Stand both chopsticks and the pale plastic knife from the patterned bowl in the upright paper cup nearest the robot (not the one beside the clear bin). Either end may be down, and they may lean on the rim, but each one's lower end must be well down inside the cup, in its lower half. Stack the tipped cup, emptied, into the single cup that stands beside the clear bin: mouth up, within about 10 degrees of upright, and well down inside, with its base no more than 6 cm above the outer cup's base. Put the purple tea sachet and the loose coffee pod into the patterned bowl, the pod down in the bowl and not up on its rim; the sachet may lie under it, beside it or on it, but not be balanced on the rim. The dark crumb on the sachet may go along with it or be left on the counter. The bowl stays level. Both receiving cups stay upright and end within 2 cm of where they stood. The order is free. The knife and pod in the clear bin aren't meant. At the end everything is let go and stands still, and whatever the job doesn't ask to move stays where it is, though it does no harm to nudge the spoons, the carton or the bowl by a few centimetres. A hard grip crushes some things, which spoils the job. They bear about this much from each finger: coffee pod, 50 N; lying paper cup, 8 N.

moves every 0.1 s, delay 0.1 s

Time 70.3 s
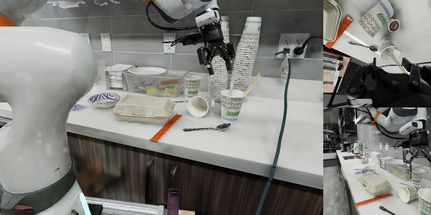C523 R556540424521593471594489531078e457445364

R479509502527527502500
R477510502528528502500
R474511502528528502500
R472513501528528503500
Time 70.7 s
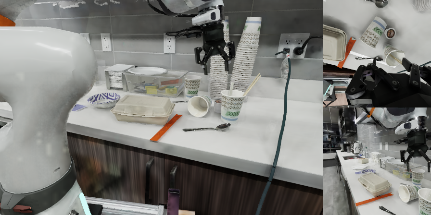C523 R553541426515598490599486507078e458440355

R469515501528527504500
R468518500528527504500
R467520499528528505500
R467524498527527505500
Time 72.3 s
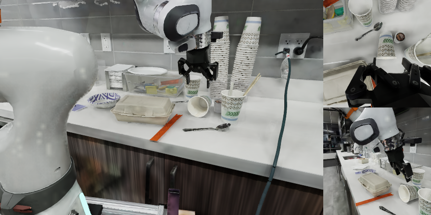C523 R537552426515591538587506451078e460434330

hold
hold
hold
R504505508500500499500
R509511515500500498500
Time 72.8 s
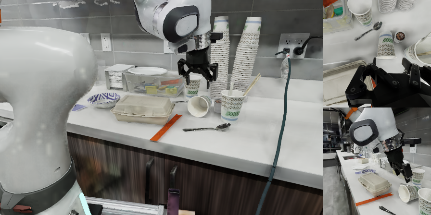C523 R537552426516591538586506450078e460434331

R514518523499499496500
R521524529497498493500
R527532535496498491500
R531538540495498490500
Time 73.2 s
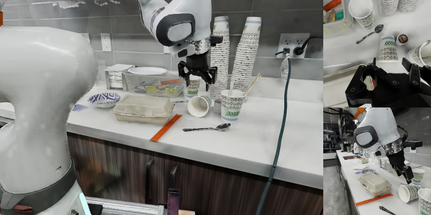C523 R538556431516590542586508450078e458435340

R528543534495498492500
R525546525495498493500
R518540512496498495500
R512530502497498496500
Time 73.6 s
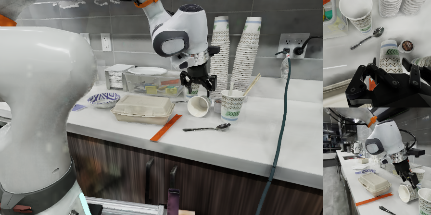C523 R542567439521590539586502450078e456442358

R507517496498498497500
R501507493499497498500
R498501491
R495499489
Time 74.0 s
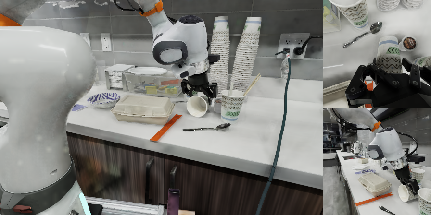C523 R544573437523590537586499450078e457445364

R494498491
R494497495
R495499497
R497501498
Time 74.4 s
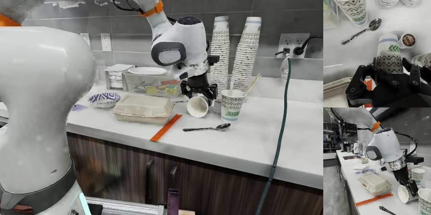C523 R543574435523590537586498450078e457444363

R498503499
R498505499
R498505499
R498505499
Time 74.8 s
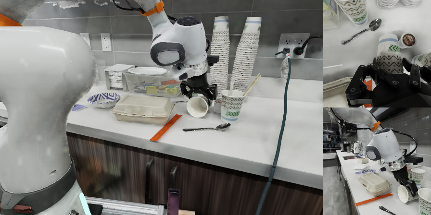C523 R543574435524590538586498450078e457444363

R498505499
R498505499
R498505499
R498505499
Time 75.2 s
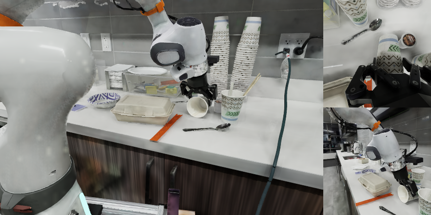C523 R543574435524589538587498450078e458444363

R498504499
R498504499
R497493499
R497481500
R497467500498497500500
R497455500497496499500
R496454500495492498500
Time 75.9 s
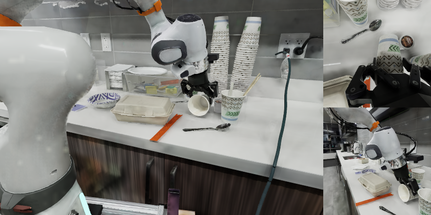C523 R544570435525590536588494453078e457443361

R494458498493489496500
R495464496490486494500
R497469496487483493500
R499471497485481491500
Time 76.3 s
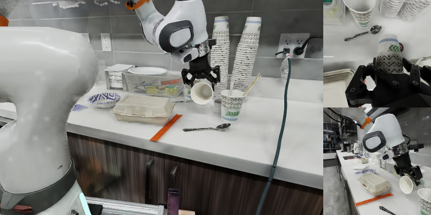C523 R545559435527591531593484467078e454439353

R502472498483479489500
R505472501482478488500
R507471503482478487500
R509471504481478487500
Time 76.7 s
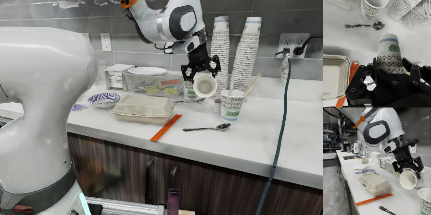C523 R546552434533592520594467498078e453437349

R510471505481478486500
R510471506481477485500
R511471507480476485500
R511471508480475484500
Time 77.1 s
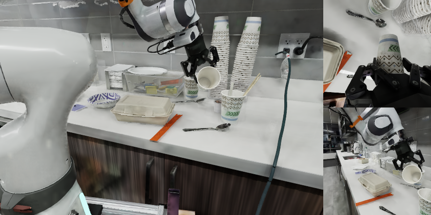C523 R547547436540591513588458523078e452437348

R511471509479475483500
R511471510479476482500
R510471511479476482500
R510471513478476482500
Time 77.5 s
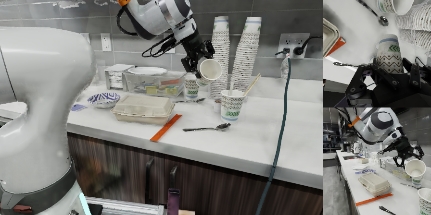C523 R547541439551586508569454556078e450437349

R509471515478476481500
R508470517478475481500
R507470518479475480500
R506471520479475480500
